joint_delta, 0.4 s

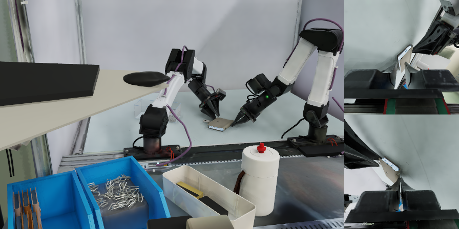R joints 39 86 21 18 -10 81, 210 -58 17, 43 55 -72, -45 -56 -70, 0. L joints -30 152 127 -84 49 24, 292 -3 27, -56 -56 -61, -44 -43 79, 21. Camera -1033 393 534, 93 -14 -35, -15 -99 0

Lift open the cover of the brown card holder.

R499498499496499499500 L499502496502499495499
